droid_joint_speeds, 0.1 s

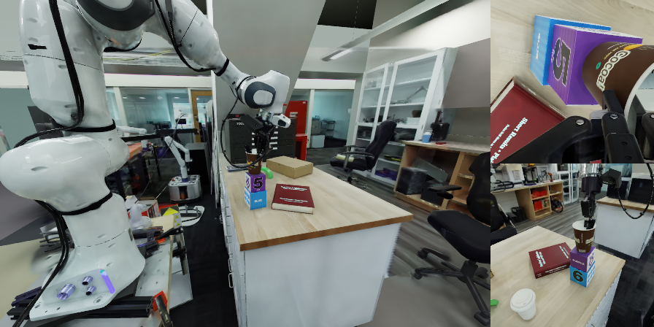R joints -13 6 24 -116 21 121 -4, 544 184 273, -8 33 -94, -7 94 34, 9. Camera 214 -476 455, 35 89 -28, 93 -37 -2

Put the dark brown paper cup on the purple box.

[0.00, 0.02, 0.00, -0.01, 0.00, 0.03, -0.01, 0.90]
